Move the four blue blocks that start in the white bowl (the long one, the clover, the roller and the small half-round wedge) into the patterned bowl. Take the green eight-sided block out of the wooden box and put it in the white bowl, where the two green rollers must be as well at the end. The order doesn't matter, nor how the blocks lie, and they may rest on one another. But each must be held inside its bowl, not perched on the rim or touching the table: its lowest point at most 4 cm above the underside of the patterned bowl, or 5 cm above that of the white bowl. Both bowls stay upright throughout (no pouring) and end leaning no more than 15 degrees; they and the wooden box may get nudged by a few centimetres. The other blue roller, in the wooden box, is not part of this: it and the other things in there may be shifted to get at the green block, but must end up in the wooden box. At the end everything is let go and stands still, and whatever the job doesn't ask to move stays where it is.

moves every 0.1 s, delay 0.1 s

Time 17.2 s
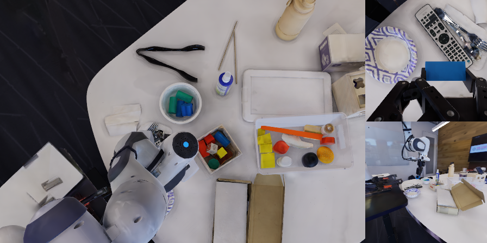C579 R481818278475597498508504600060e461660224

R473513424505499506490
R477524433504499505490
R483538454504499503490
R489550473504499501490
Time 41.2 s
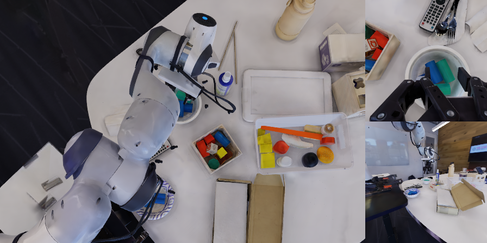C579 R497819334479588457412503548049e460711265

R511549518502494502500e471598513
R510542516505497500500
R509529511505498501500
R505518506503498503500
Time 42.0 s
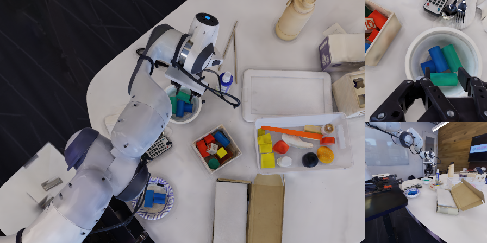C579 R501829338482588457411503545049e454734270

R495516502501497504500
R497514502501498503500
R499510502
R502504503
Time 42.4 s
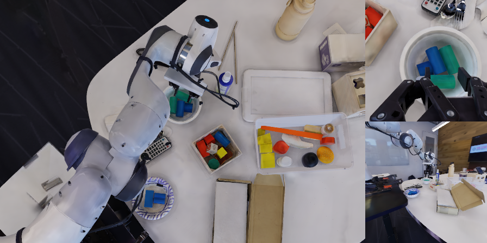C579 R499832338480588457410500543049e453737270

R504499503
R504497503
R502497502
hold
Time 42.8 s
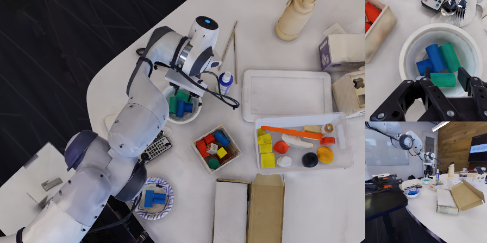C579 R500833339480589459410500543049e452739269

hold
hold
hold
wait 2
R500502500499500500518
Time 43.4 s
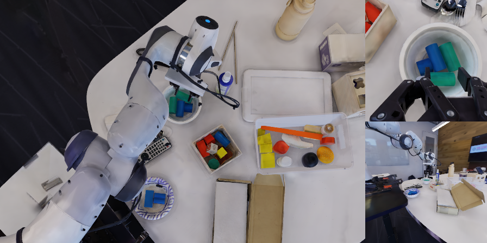C579 R500833339480589459410500543049e452739270

R501505502499500500518
R502506503501500499515
R502505504502500499505
R502505504
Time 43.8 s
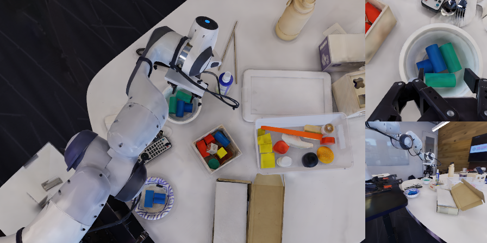C579 R500833338480589458410500543067e452739270

R502504504
R502504504
R502504503
R502504503
R502503502
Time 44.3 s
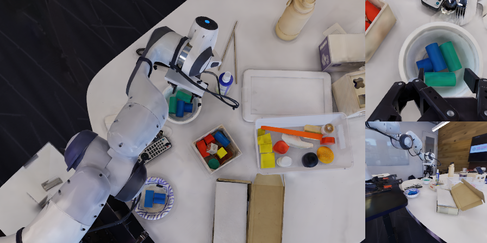C579 R500834339480589459410500543067e452739269

R501502501
hold
hold
hold
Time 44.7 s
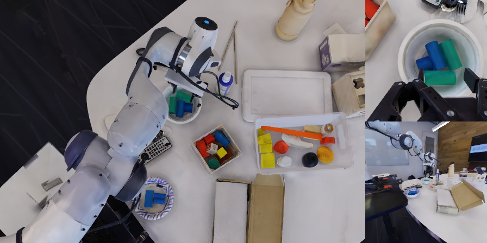C579 R500834339481589460410500543067e452739269

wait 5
R500500501e501497500
R501500503501500499500e503489501
R502501505502500499500e507478501
R502500505503500498500e510464501
R503497503503499497500e514450500
R500493499503499497500e516438499
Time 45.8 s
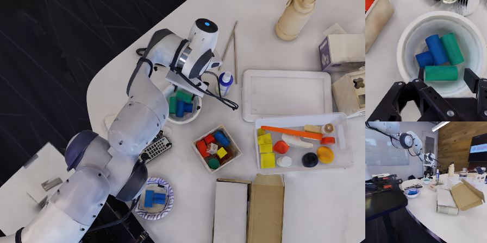C579 R502837342482591464410500543067e453737269

R497490493503500498500e516433497
R493488488502500498500e514433495
R491487485501501498500e511438494
R490488484e507450495
